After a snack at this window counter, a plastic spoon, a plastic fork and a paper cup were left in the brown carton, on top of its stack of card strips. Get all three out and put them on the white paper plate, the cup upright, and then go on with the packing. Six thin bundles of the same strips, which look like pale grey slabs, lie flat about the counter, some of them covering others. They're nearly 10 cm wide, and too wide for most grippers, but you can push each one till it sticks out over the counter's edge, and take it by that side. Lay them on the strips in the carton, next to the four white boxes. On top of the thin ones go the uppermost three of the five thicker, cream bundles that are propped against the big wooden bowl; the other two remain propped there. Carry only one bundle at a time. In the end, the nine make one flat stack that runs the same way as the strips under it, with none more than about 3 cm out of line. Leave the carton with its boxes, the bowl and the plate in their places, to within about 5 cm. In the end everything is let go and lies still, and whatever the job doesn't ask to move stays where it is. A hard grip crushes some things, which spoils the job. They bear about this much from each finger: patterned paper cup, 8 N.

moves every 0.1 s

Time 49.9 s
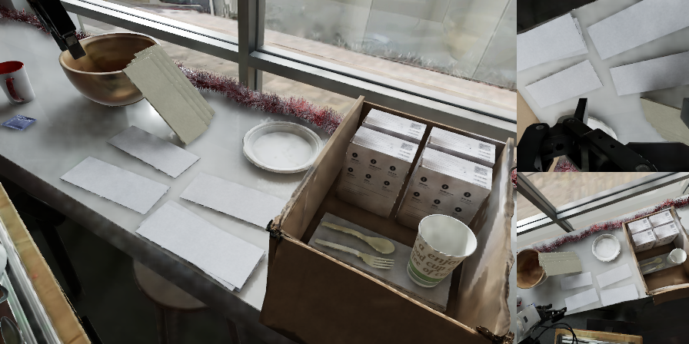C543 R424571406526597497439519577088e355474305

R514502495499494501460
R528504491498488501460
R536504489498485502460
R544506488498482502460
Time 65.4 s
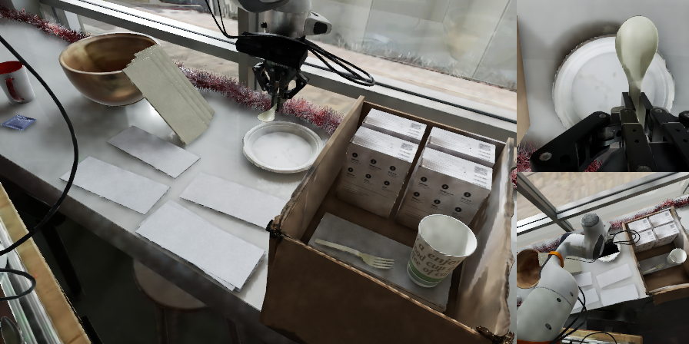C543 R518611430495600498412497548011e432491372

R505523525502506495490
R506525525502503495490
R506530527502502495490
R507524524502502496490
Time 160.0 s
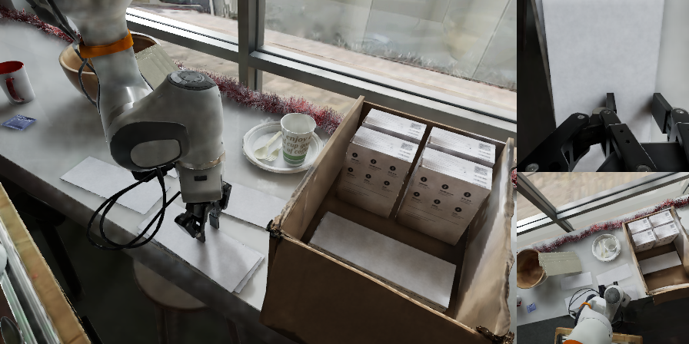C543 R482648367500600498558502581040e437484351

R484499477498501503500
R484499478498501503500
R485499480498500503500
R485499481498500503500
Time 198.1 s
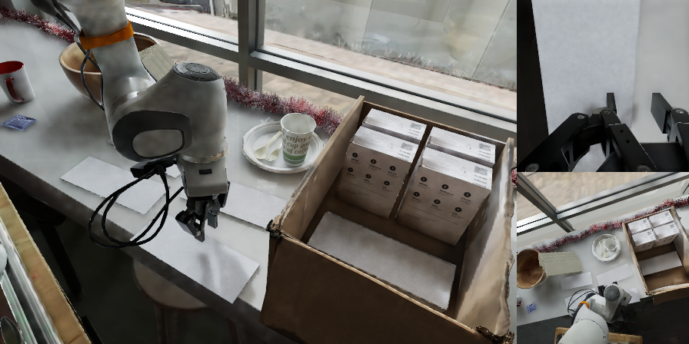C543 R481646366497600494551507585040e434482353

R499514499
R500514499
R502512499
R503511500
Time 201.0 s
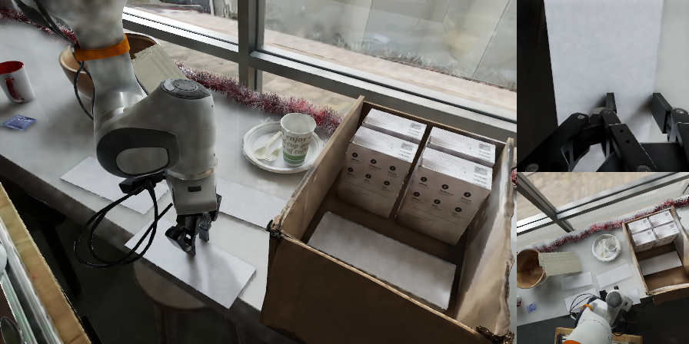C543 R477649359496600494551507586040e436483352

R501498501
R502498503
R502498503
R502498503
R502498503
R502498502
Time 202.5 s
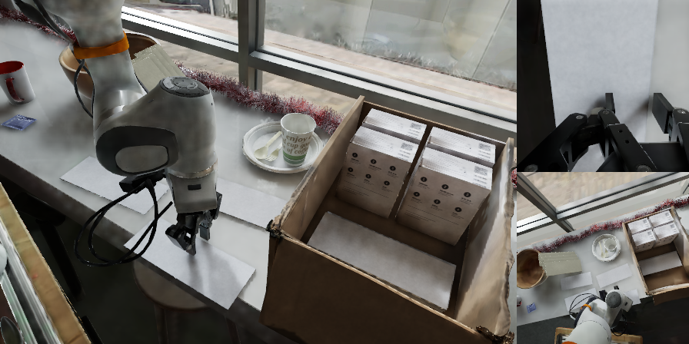C543 R478649360497600494551506586046e435482352

R504481506500501500515
R503469505500500501507
R502459504
R500453503
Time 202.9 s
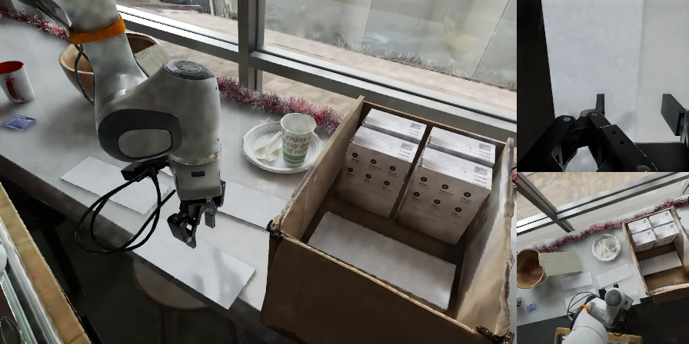C543 R480641361497600494551507586058e430479350

R498464501
R495477500
R494490498
R494498497
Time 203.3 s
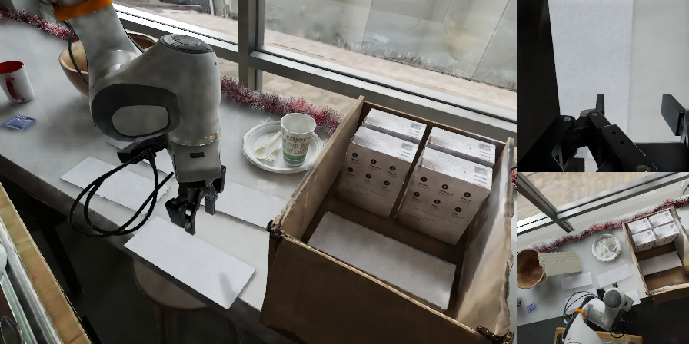C543 R480634362497600495552506585058e423474347

R496500497
R498500497
R499500498
hold
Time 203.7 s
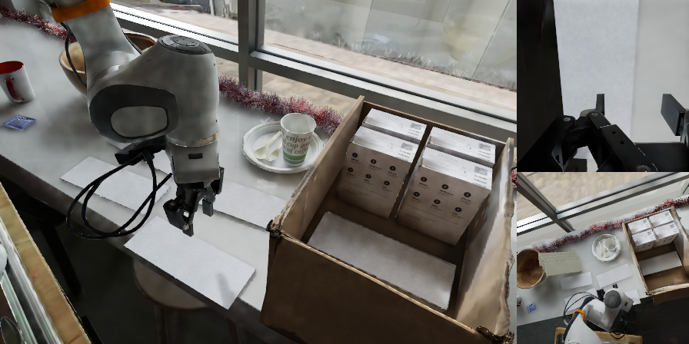C543 R479634362496600495551507586058e423474347

hold
R500500499e500500499
R499500497e500500499
R497502493501501502500e502500498
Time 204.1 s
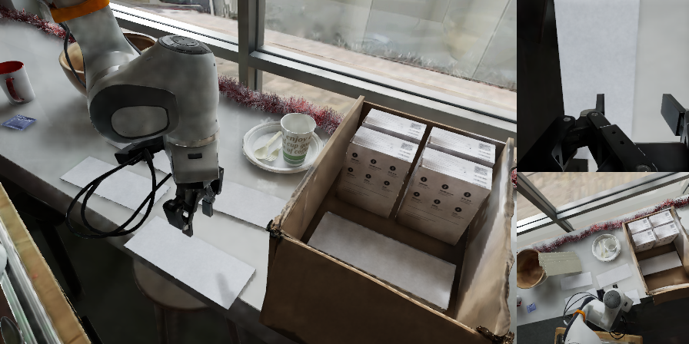C543 R479634361496600494551507585058e423474347

R495504488501500504500e503501497
R493506483502500505500e505502497
R492507480502499507500e507503496
R490509477503498508500e509504495
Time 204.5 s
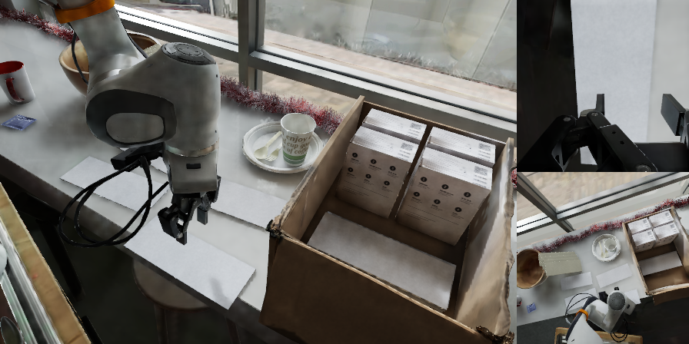C543 R476635357491599495552509585058e424474346

R488511475504498509500e511505495
R486513475506498509500e513506495
R483515476508498510500e515507495
R481517477509498510500e518509495
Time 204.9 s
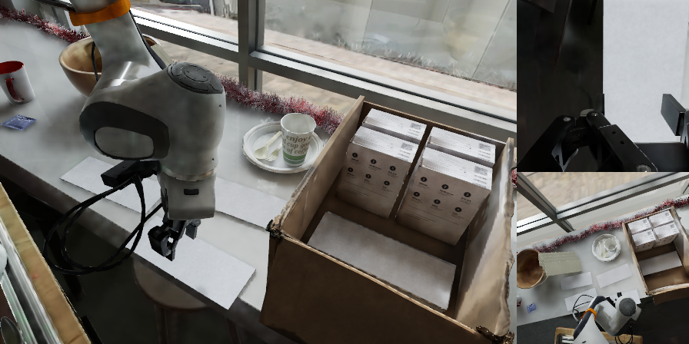C543 R471637349481598500550510586058e425474343

R480518479511498510500e519510494
R480518482513498509500e520511493
R480517486515498507500e521511492
R481516490517499506500e521511491
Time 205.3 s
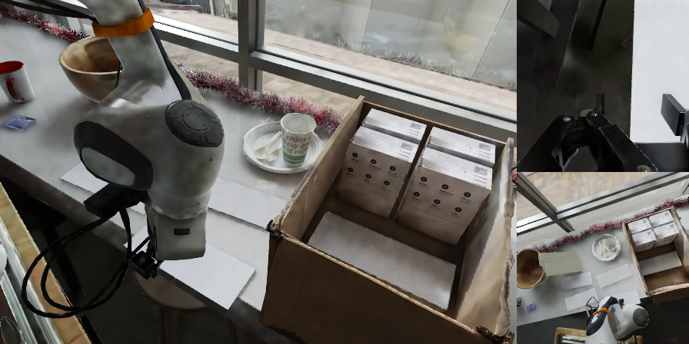C543 R463640343471595512549504587058e429475341

R483516493518499504500e521512490
R486515497519500502500e521512489
R489515499520500499500e522513488
R493514502520501496500e522513487
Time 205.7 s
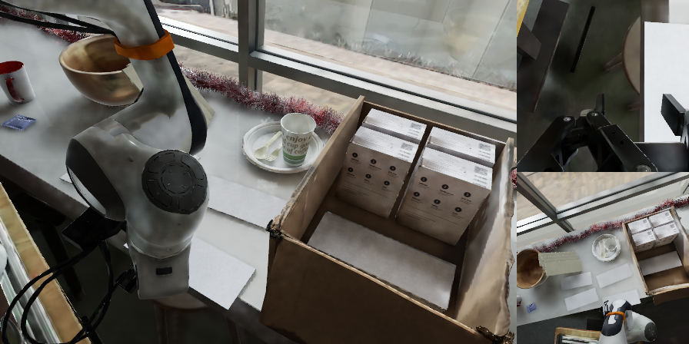C543 R457642343468590531549488586058e432477337

R498513504520502494500e522514486
R502513505519502491500e521514485
R507512505519503489500e521514484
R511512504517504487500e521514484
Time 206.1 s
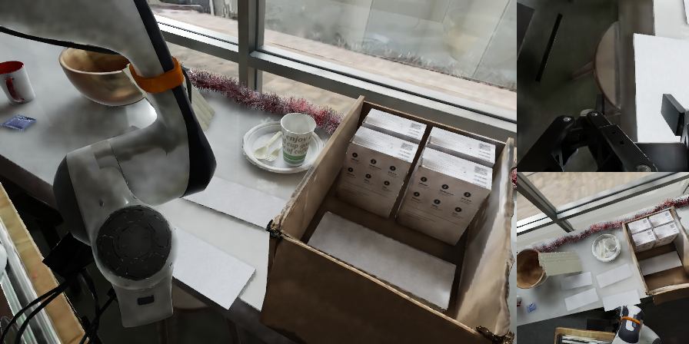C543 R456643345476584550550467580058e435478333

R515512502515504485500e520515484
R518512501513505484500e520515484
R520512499511505484500e519515484
R521512497509505483500e518515484
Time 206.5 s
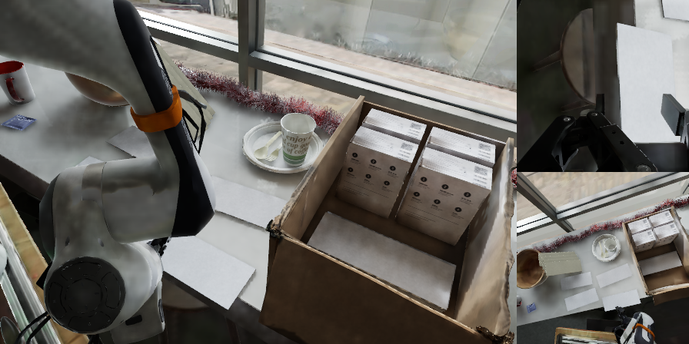C543 R459642347491577563547448571058e437480329

R521512495507505484500e517514484
R521512494505505484500e516514485
R520512493504505486500e515513486
R518512492502505487500e514513488
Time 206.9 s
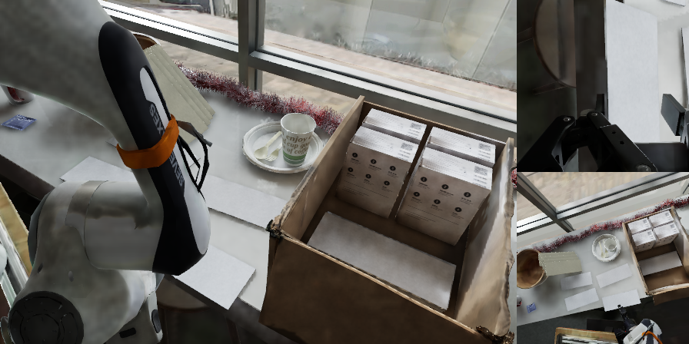C543 R465642347506572569541435564058e439481326

R515513491501504489500e514512489
R512513491500503492500e513512491
R508514492499503494500e512511492
R506514493498502497500e511510494
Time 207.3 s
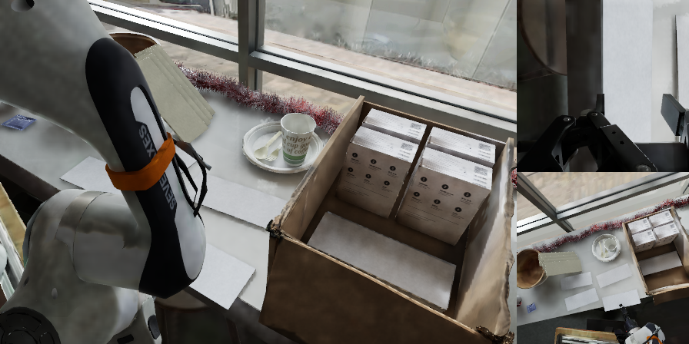C543 R468642346513570570537431562058e439482324

R504514494498502498500
R503514494
R502514494
R502514494
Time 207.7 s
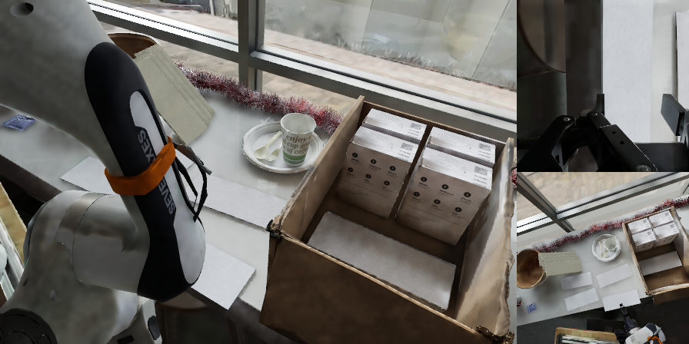C543 R469642346515570570537430561058e440483324

R500513494
R500510495
R500507496
R500503497
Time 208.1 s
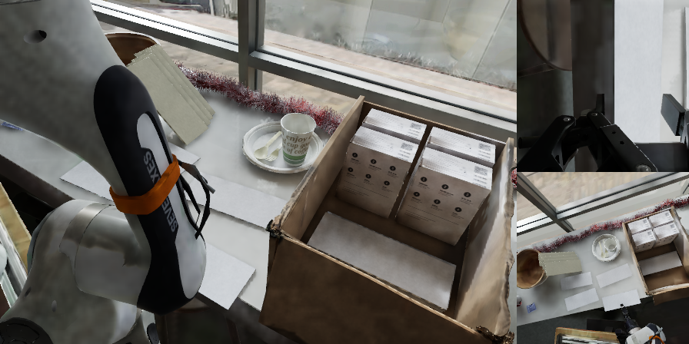C543 R469645345516570570537431561058e443485323

hold
hold
R500498500
R500497500
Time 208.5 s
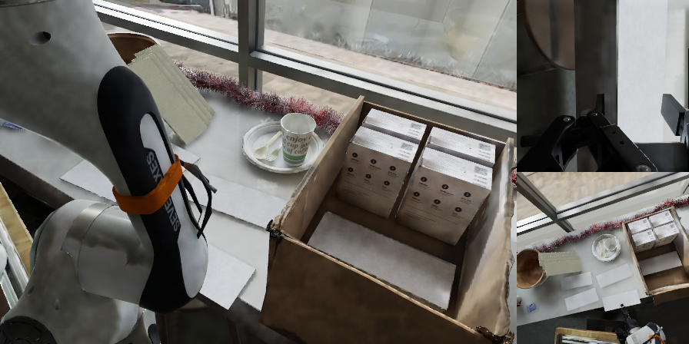C543 R469646344515571569537431562058e443485323

R500497500
R500497500
R500497500
R500497501
R500497501
R500497501
R499498501
R498498501
R497499501
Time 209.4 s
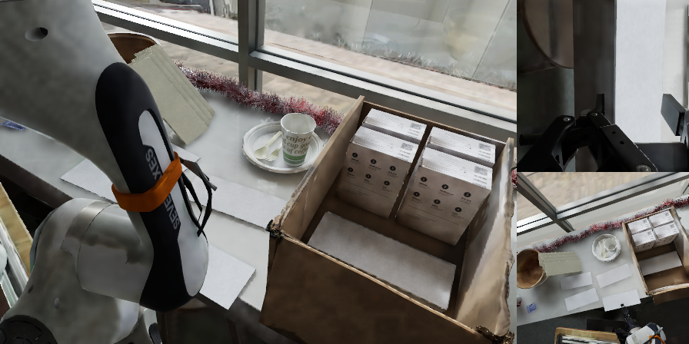C543 R469645344516571569537431562058e442485323

R497499501
hold
hold
hold
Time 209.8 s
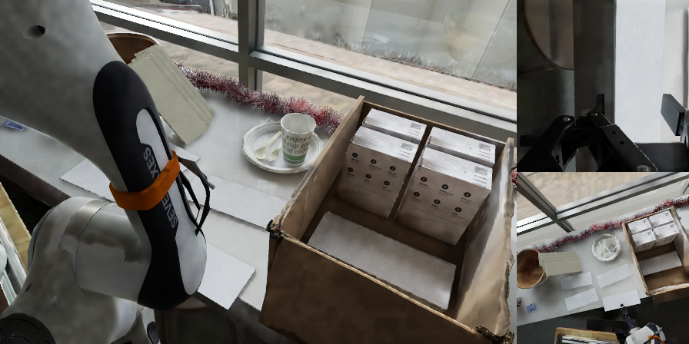C543 R468645345515571569537431562058e442484323

hold
hold
R503506503
R505512508
R507518512
